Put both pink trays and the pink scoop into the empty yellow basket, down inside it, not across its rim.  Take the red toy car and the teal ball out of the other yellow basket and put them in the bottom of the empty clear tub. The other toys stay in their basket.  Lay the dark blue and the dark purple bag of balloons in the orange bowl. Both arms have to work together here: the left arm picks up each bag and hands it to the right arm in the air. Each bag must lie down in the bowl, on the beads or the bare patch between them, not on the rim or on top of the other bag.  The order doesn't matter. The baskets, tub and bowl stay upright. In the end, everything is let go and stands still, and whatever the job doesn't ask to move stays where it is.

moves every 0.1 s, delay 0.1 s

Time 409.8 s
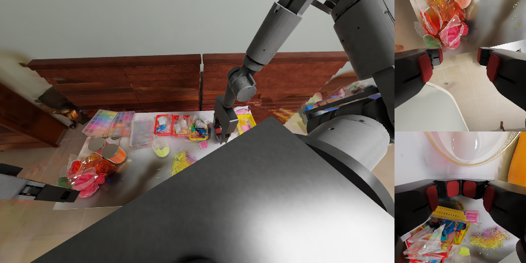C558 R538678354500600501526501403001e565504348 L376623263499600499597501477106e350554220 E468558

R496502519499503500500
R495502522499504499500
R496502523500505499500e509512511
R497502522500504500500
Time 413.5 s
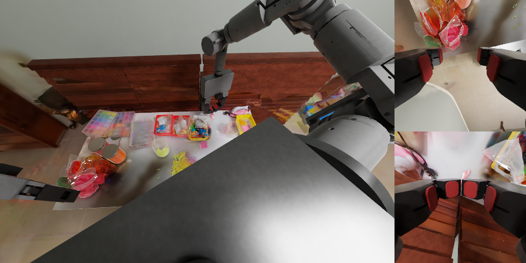C558 R529671397501600498408500461001e563519356 L374626263499600499597501477106e348557220 E468558

R500505501500526500500
R500507500500519500500
R500505500500509500500
hold
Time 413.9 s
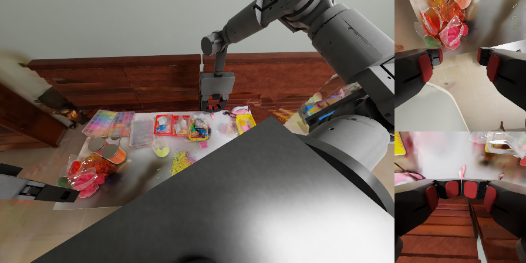C558 R529672398500600499400500495001e561520355 L374626263499600499597501477106e348557220 E468558

hold
hold
R500506494
R499511488501498500500
R499514487
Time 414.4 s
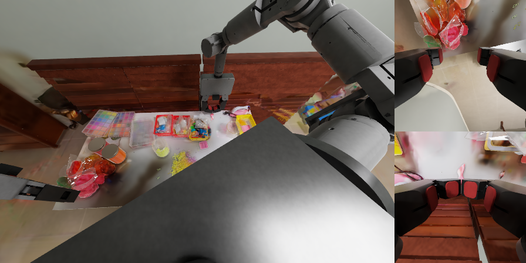C558 R528673398500600500400499496001e560520355 L374626263499600499597501477106e348557220 E468558

R500514488501498500500
R499513494
R500513498e502509505
R501508499e503507505
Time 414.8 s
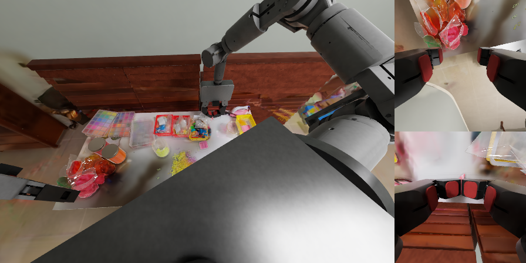C558 R528680392500600500400500493001e559520355 L374626263499600499597501477106e348557220 E468558

R500503500
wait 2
R500501500
R500502500
R500503500
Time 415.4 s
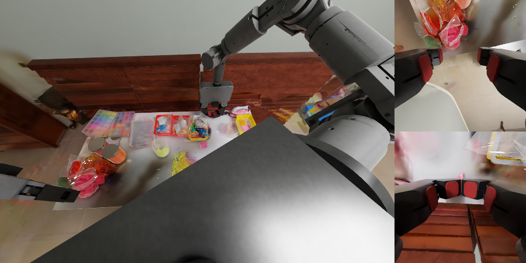C558 R528681392500600500400500493001e559522355 L374626263499600499597501477106e348557220 E468558

R500503500
R500503500
R500503500
R500503500
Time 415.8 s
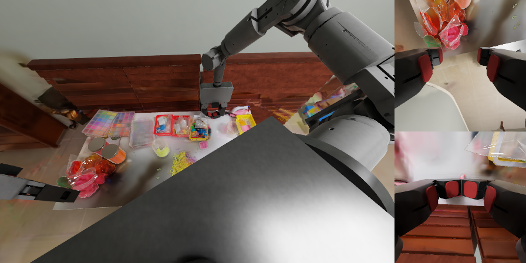C558 R528682392500600500400500493001e559522356 L374626263499600499597501477106e348557220 E468558

R500502500
R500500500
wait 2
R500499500
R500498500
R500498500
R501500501
R501502502
R500502507
R499501513
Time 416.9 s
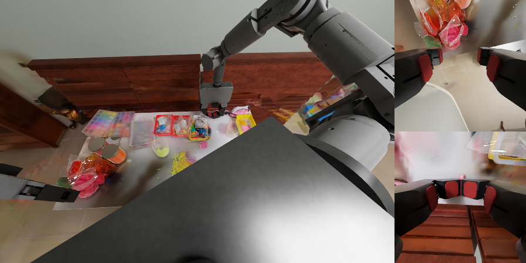C558 R528682392500600500400500493001e559523356 L374626263499600499597501477106e348557220 E468558

R500501514500501500500
R501501513
R500501514499501500500
R500501514
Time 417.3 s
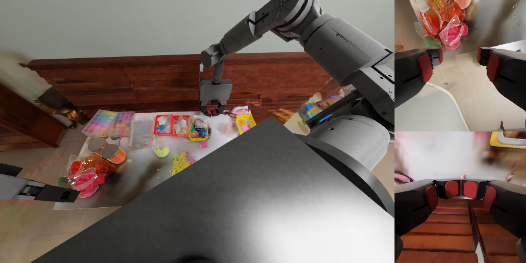C558 R527682398500600500400500494001e559527358 L374626263499600499597501477106e348557220 E468558

R501501513
R501501512500501500500
R500501507
hold
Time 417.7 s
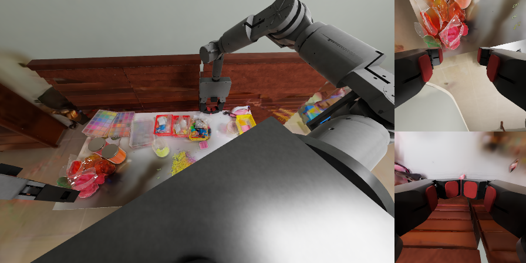C558 R527682404499600499400499495001e559531359 L374626263499600499597501477106e348557220 E468558

hold
hold
R500500501
R500501502
hold
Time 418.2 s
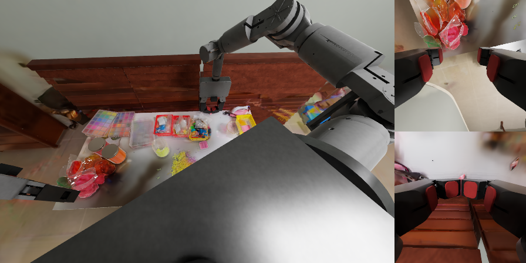C558 R527682404499600499400499495001e558532359 L374626263499600499597501477106e348557220 E468558

hold
hold
hold
R500491500
R501481501
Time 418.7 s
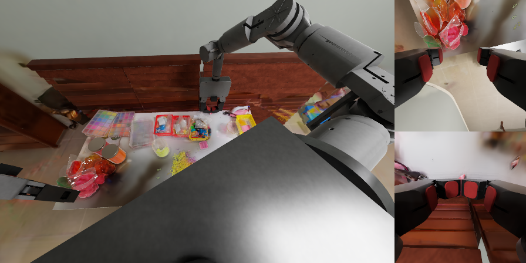C558 R527682405499600499400499495000e559532359 L374626263499600499597501477106e348557220 E468558

R501476508
R499476514
R500485512500500500514
R500493508500500500514
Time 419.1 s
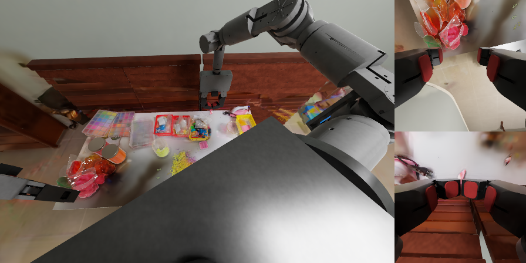C558 R527674409499600500400499495001e559530359 L374626263499600499597501477106e348557220 E468558

R500497507500500500534
R500500506499500499516
R500501507499500499527
R500501506500500500540
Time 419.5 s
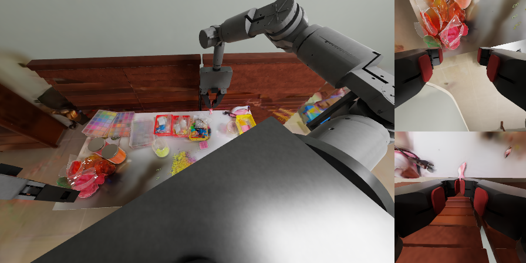C558 R527672412500600499400500496038e558532359 L374626263499600499597501477106e348557220 E468558

R500501505500500500525
R500501506500500500540
R501506504500500500520
R500509502500500500516
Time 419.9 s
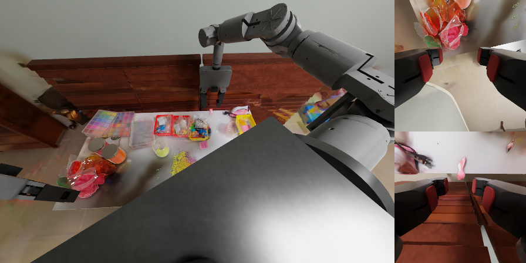C558 R527673415499600500400499496087e556536360 L374626263499600499597501477106e348557220 E468558

R500514501500500500518
R500517500500499500518
R501513496
R500507492
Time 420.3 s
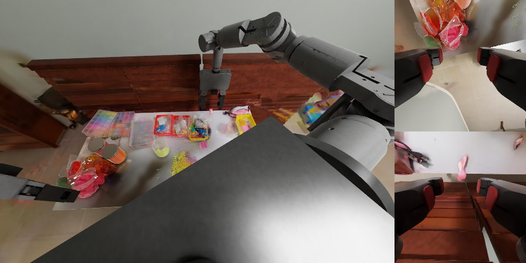C558 R528679415500600499400500495106e555540360 L374626263499600499597501477106e348557220 E468558

R500503495
hold
hold
hold
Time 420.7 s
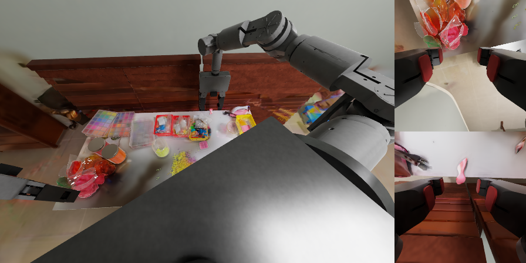C558 R527680413500600499400500494106e556539360 L374626263499600499597501477106e348557220 E468558

R500499499500500500505
hold
hold
hold
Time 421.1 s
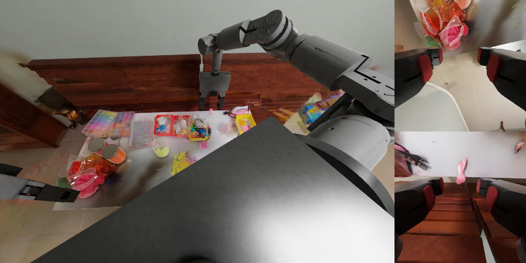C558 R527680413500600500400500495106e556539360 L374626263499600499597501477106e348557220 E468558

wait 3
R499501500
R499501500500500500495
R500501500499500500495
R500500500500500500495
R500500500500500500495
R500500500500500500495
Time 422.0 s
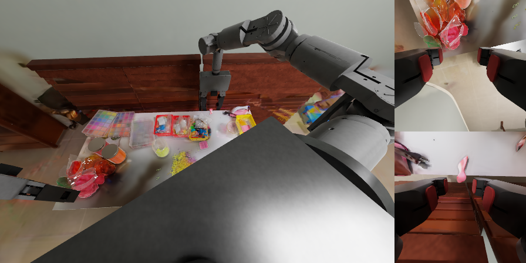C558 R528680413500600499400500495091e556539360 L374626263499600499597501477106e348557220 E468558

R500501501500500500495
R500501500500500500495
R500500500500500500495
R500500500500500500495
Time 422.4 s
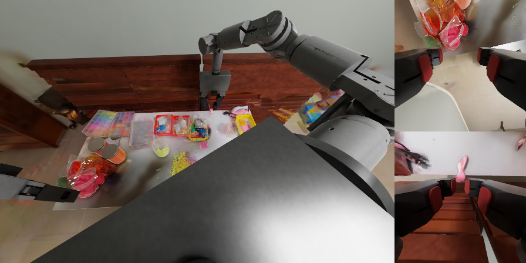C558 R528680414500600500400500495057e556539360 L374626263499600499597501477106e348557220 E468558

R500500500500500500495
R500500500500500500495
R500500500500500500495
R500500500500500500495
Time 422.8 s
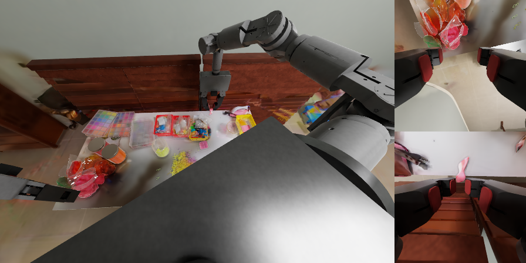C558 R528680414500600500400500495026e556539360 L374626263499600499597501477106e348557220 E468558

R500501500500500500495
R500501500500500500495
hold
hold
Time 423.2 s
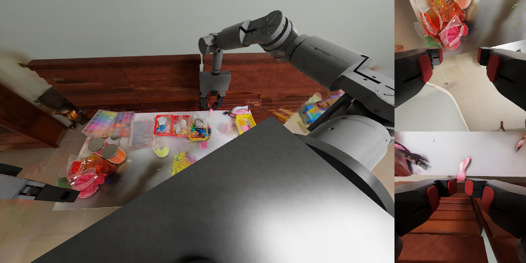C558 R527680414500600500400500495008e556539360 L374626263499600499597501477106e348557220 E468558

hold
R500498500
R500495500
R500489498
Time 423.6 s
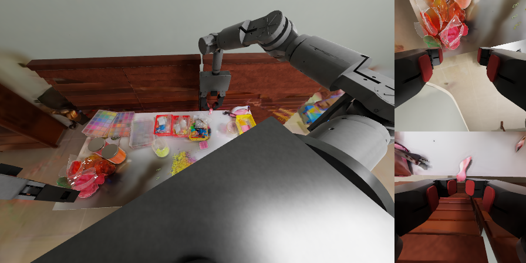C558 R528679414500600499400500495006e556538360 L374626263499600499597501477106e348557220 E468558

R500485497
R500482488
R501482479
R501484479
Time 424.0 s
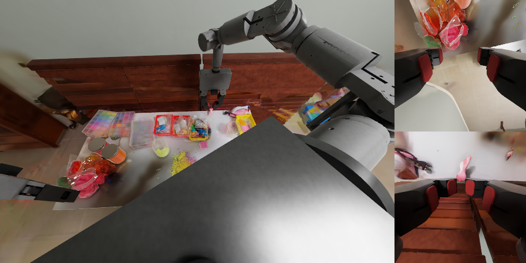C558 R527673409500600499400500494005e558531359 L374626263499600499597501477106e348557220 E468558

R501487483
R500493491
R500498498
hold
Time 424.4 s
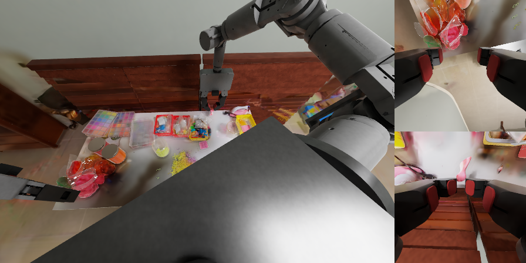C558 R528669402500600499400500494005e561522357 L374626263499600499597501477106e348557220 E468558

hold
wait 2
R505489498500497501500
R509479495500494501500
R518467491500489503500
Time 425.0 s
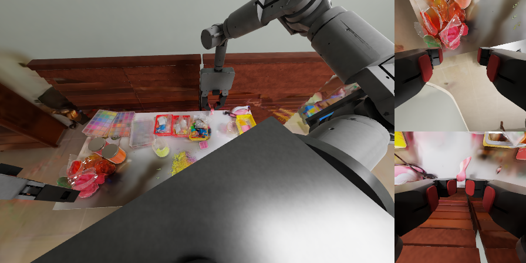C558 R528667402499600499400499492005e564519356 L374626263499600499597501477106e348557220 E468558

R526462486500485504500
R533469483501476506500
R536479480502467508500
R539487478503465509500
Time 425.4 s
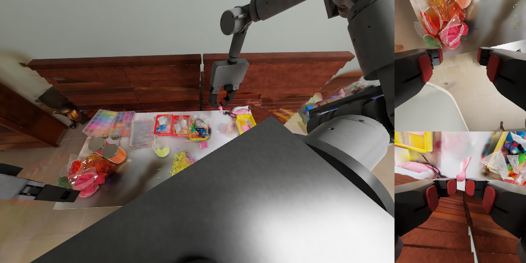C558 R540654395492600498408492463005e584507352 L375626263499600499597501477106e348557220 E468558

R541490477504465510500
R541492476505465510500
R541493475506466510500e577509469
R538497472508466510500e575517464
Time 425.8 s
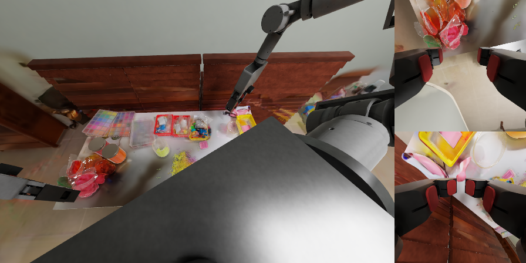C558 R558650385480598497441485421004e618506344 L375626263499600499597501477106e348557220 E468558

R536501469509466510500
R532507466509467509500
R530511464510468509500
R521510472508475508500
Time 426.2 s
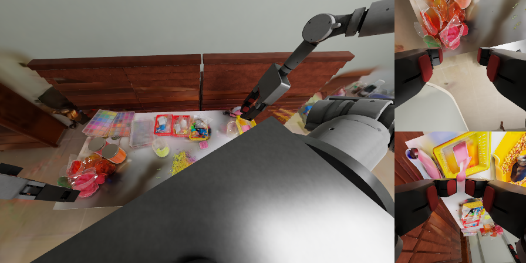C558 R573651371468595496488492401004e648521328 L375626263499600499597501477106e348557220 E468558

R513509480507482506500
R507504490504491503500e515572481
R500502499
hold
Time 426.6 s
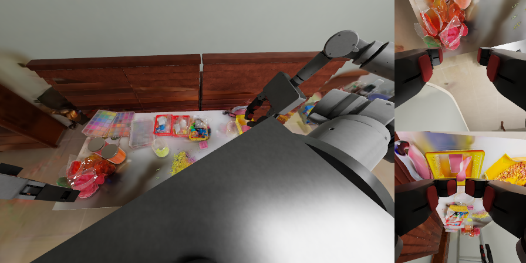C558 R579654363463593495510499401004e663554315 L375626263499600499597501477106e348557220 E468558

hold
hold
hold
R500508501
R499517502
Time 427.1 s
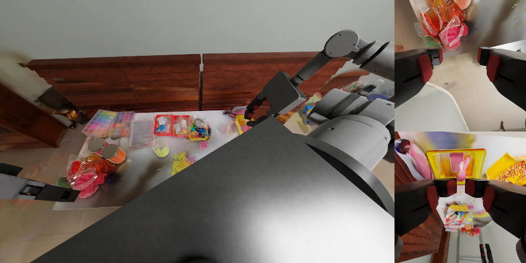C558 R578654364463593496510500401004e663555315 L375626263499600499597501477106e348557220 E468558

R499522503
R499524503
R499521502
R500517501
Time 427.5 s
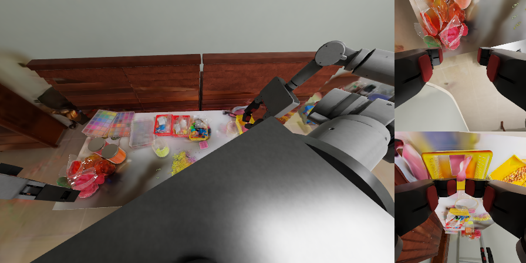C558 R578663365463593495511499401004e662555316 L375626263499600499597501477106e348557220 E468558

R500515501
R500514500
R500508500
R500502500
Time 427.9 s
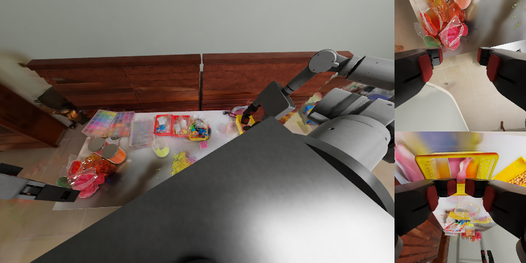C558 R578669365463593495510499401004e662558316 L375626263499600499597501477106e348557220 E468558

Re499496502
hold
hold
hold
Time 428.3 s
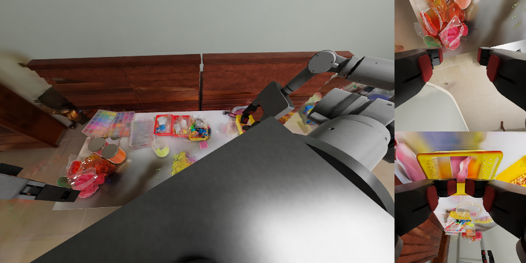C558 R577669366462592497510500401003e662558316 L375626263499600499597501477106e348557220 E468558

hold
hold
R500501500500500500514
R500501501500500500514
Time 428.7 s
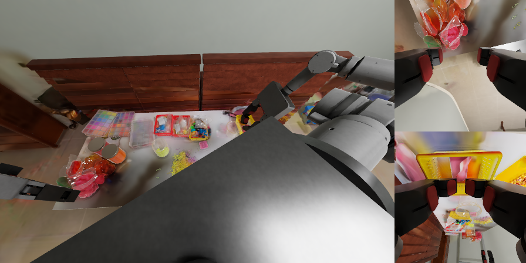C558 R577669366462592496510500401007e661558316 L375626263499600499597501477106e348557220 E468558

R499501501500500500523
R499501500500500500530
R500501500500500500511
R500501500500500500523
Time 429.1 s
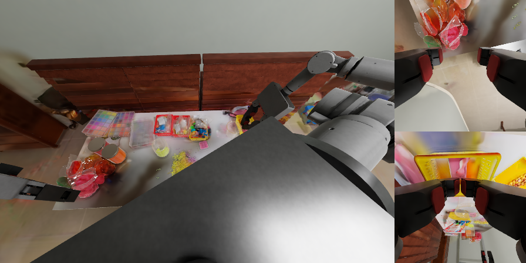C558 R578670365463593496510500401031e661557316 L375626263499600499597501477106e348557220 E468558

R500499501
R500496501500500500508
R502484500500500500511
R504473500
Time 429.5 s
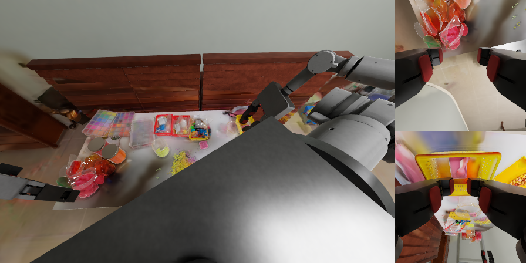C558 R578668366462593496510500401036e661555317 L375626263499600499597501477106e348557220 E468558

R503461501497508497516
R501454499493516495500
R487460496492525493489
R474470493491532491510e459403519
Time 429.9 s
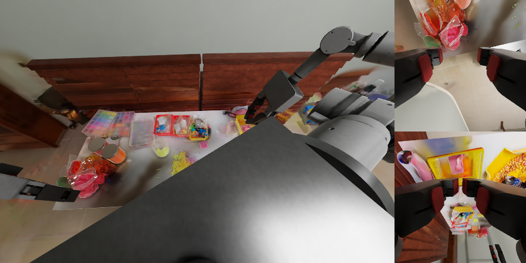C558 R578652366466594496493493400031e658538319 L375626263499600499597501477106e348557220 E468558

R464485486490534490481
R458495485491534490483
R454500485493533491496
R454502485494532491495
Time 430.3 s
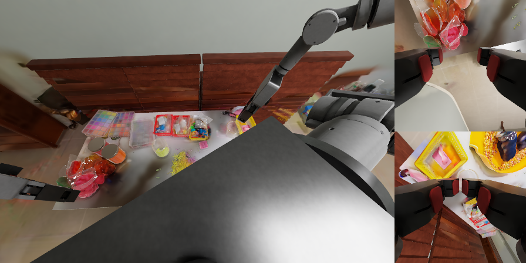C558 R562645361478598498444486418006e633503328 L375626263499600499597501477106e348557220 E468558

R448505485495530492500e396458512
R442508484496528492500e390471504
R438511485497529493500
R437512483498528493500
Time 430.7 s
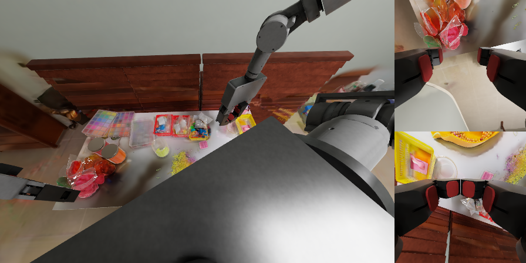C558 R540647355489599498413489452001e592488332 L375626263499600499597501477106e348557220 E468558

R441512484499527493500
R444511484499525493500
R458509488499519495500
R471507490500514496500
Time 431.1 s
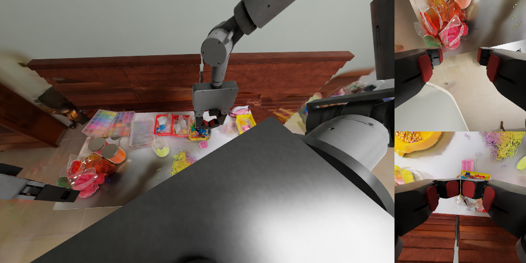C558 R515651350497600500401497488001e560490328 L374626263499600499597501477106e348557220 E468558

R487504495500507498500
R496502499e500503505
Re504502506
hold
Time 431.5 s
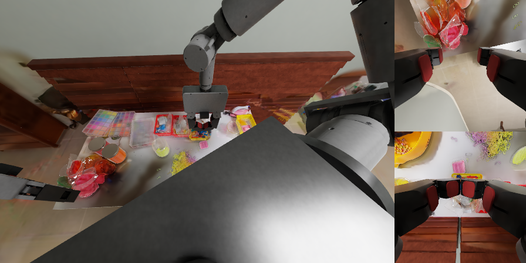C558 R510652348500600500400500498001e552493326 L374626263499600499597501477106e348557220 E468558

hold
hold
R502503492
R504507483
R506514472
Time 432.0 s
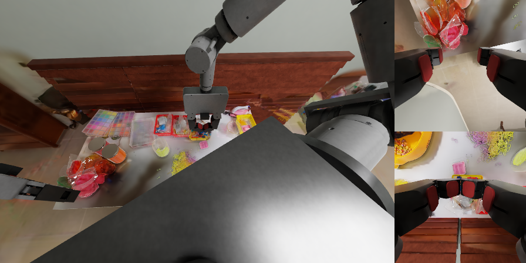C558 R511654345500600499400500498001e552493326 L374626263499600499597501477106e348557220 E468558

R506518467
R505524475e487506495
R503528486501501500500e485512503
R501531494
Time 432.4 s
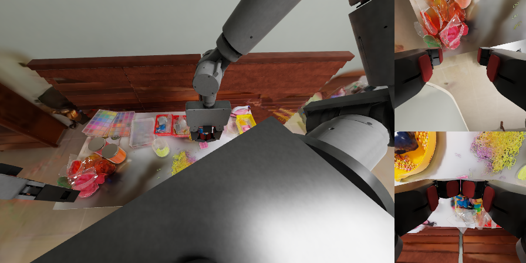C558 R513662334500600500400500499001e547493322 L374626263499600499597501477106e348557220 E468558

R500532498
R500528500
R500523500
R500518502
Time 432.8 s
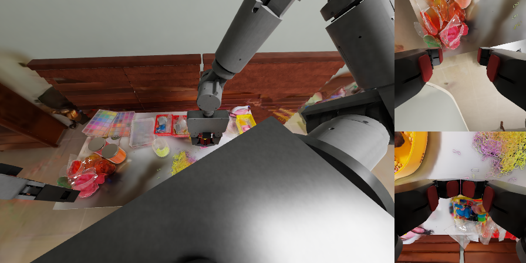C558 R514672333500600500400500499001e540500324 L374626263499600499597501477106e348557220 E468558

R500515502
R499508501
R500503500
hold
